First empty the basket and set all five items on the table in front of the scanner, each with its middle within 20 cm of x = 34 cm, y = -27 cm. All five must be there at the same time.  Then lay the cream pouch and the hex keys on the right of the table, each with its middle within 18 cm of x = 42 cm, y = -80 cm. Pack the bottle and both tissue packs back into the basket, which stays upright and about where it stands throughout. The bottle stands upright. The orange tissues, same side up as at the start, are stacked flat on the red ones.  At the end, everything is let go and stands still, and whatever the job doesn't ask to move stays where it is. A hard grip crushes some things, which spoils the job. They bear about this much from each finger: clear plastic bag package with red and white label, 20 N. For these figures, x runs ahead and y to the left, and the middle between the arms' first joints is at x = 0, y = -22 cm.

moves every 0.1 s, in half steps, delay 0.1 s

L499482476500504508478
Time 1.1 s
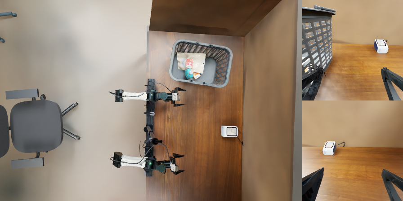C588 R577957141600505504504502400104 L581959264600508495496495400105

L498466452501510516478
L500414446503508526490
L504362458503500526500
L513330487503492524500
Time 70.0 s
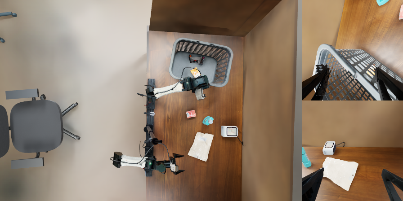C588 R577957141600505504504502400104 L609925286561579491423556471082

L508460550492500496500
L508470552492500496500
L505478560490498500500
L506482578488494503500
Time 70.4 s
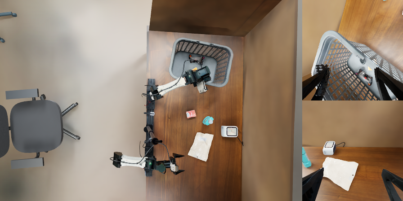C588 R577957141600505504504502400104 L610922297558581490422552465082

L507506574486496505500
L507524564484498507500
L507536556482498509500
L506546546482498509500
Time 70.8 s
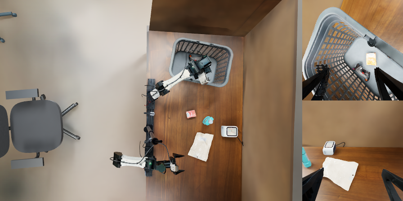C588 R577957141600505504504502400104 L611929309552584486420542457082

L504552538482498509500
L501558530482500511500
L499566524483500515500
L497576518481500517500
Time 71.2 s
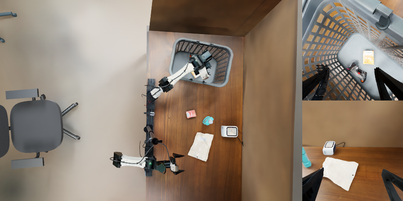C588 R577957141600505504504502400104 L612940315545587480418532453082

L495578516481500517500
L490582510479500519500
L490588508479500521500
L490590504479500521500
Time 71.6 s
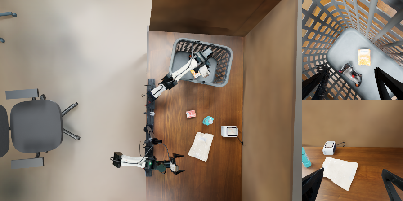C588 R577957141600505504504502400104 L612953318535590473415519451082

L488586499481502521500
L486576493483502519500
L488566493487502517500
L488554493489502513500
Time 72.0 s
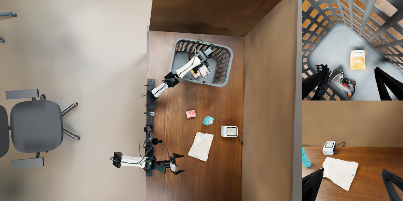C588 R577957141600505504504502400104 L611965317526590466413506451082

L492544494492502510500
L494536496494502506500
L496532498
L494530498
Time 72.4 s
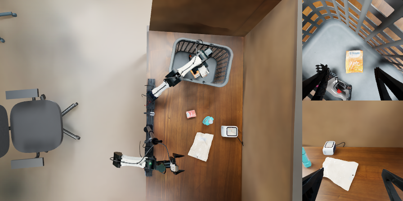C588 R577957141600505504504502400104 L610972317521591463413500451082

L494528498
L494526498
L496524498
L494524498
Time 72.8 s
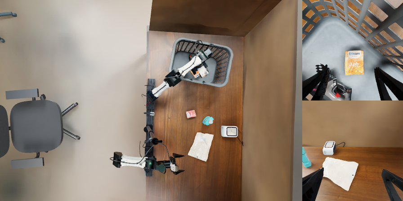C588 R577957141600505504504502400104 L610975316521591463413500451082

L494518498
L494512498
L496508500
L496508500
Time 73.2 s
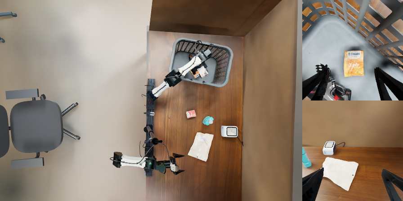C588 R577957141600505504504502400104 L609977316521590463413500451082

L496508500
L496508500
L498508498
L498506498
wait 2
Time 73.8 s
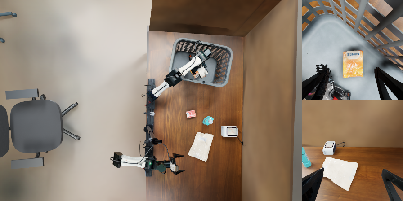C588 R577957141600505504504502400104 L609978316520590462412499452082

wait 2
L500526498
L500548496500498500500
L494556492
L494548492
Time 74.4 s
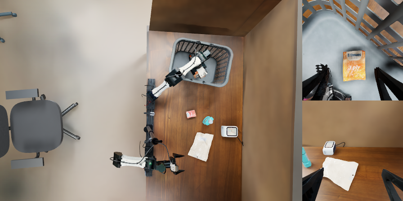C588 R577957141600505504504502400104 L609985316520590463412500452082

L496532494498496502500
L498526496
L500522498
L500522498
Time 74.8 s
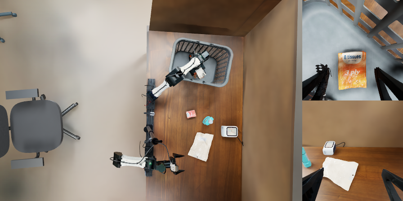C588 R577957141600505504504502400104 L609990315521590463412500452082

L500520498
L500516498
L500516498
L500516498
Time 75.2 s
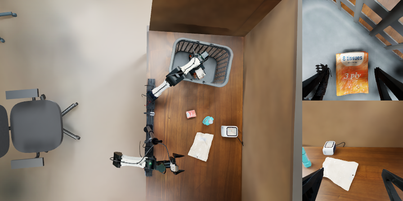C588 R577957141600505504504502400104 L609993315520590463412500452082

L498514498
L500508498498496502494
L500502498498496502494
L500500500498496500488
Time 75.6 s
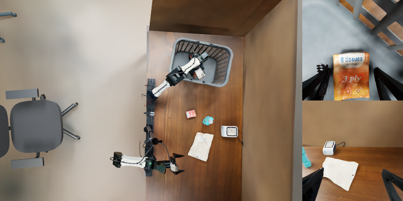C588 R577957141600505504504502400104 L608995315520590462412499452078

L502498500498496500488
L500498500498498500488
L500498500500498500488
L500498500500498500488
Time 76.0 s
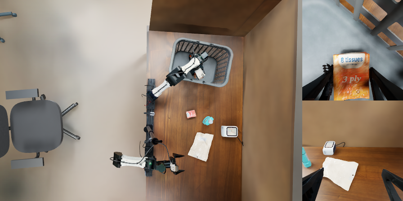C588 R577957141600505504504502400104 L609995315520590462413499451057

L500498500500498500488
L500498500500500500488
L500498500500500500488
L500498500500500500488
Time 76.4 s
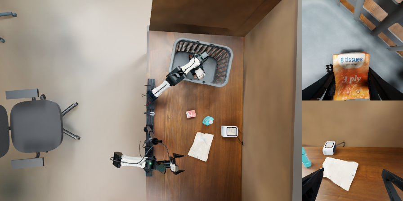C588 R577957141600505504504502400104 L609995315520590462413499451053

L500498500500500500494
L500498500500500500494
L500498500500500500494
L500498500500500500504
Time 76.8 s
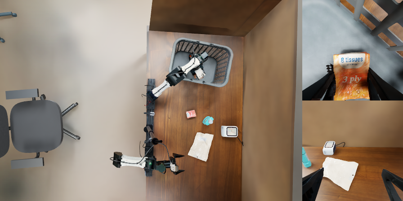C588 R577957141600505504504502400104 L609995315520590462413499451052

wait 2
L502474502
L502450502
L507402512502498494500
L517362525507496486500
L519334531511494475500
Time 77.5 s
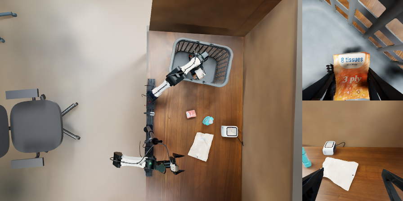C588 R577957141600505504504502400104 L607988314516589458414493450052

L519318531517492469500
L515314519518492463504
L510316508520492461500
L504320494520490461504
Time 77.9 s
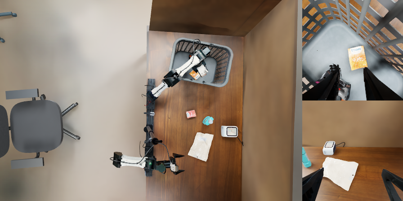C588 R577957141600505504504502400104 L608966317528589464415505447042

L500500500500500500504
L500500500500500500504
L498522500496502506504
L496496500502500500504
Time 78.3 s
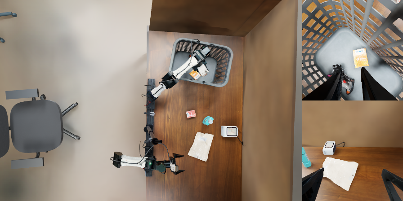C588 R577957141600505504504502400104 L609958317534588466417511446032

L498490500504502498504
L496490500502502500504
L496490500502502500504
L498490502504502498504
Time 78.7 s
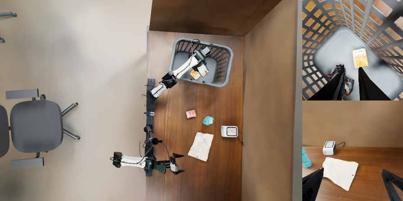C588 R577957141600505504504502400104 L609958317534588466417511446023

L498490502504500498504
L498490502504500498504
L498490502504500498504
L498490502504500498504
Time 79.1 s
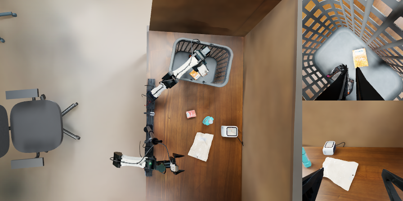C588 R577957141600505504504502400104 L609958317534588466417511446015

L498490502504500498504
L498492500504500498504
L498492500502500498504
L498498500500500500504
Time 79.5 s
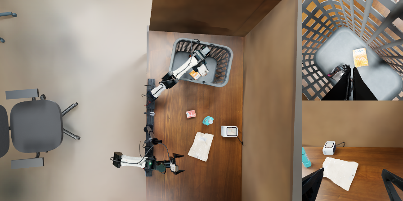C588 R577957141600505504504502400104 L609956317535588467417513446006

L500504500500500502504
L500506500498500502504
L500504500498500502504
L502504500
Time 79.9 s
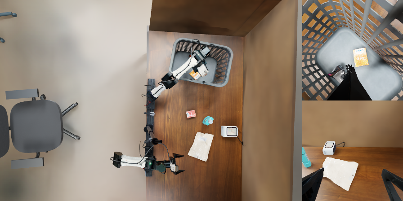C588 R577957141600505504504502400104 L609956317535588468417513446000

L502504502
L502534498496490506490
L502564496493480514500
L495584480489474521540
L491578470489474521540
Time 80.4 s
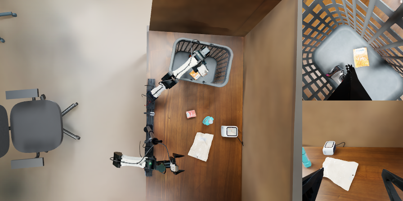C588 R577957141600505504504502400104 L609964318534589468420509440018

L490566466493478518540
L494544466495482514540
L499524470498486510532
L499520478498490506513
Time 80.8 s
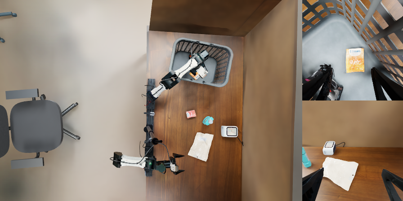C588 R577957141600505504504502400104 L607974314529590468426500433080

L499518484500494504500
L499520486
L499518486
L499518484
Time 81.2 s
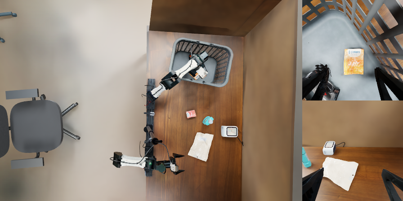C588 R577957141600505504504502400104 L607978314529591469428499431082

L499518484
L501516484
L501512484
L501508484
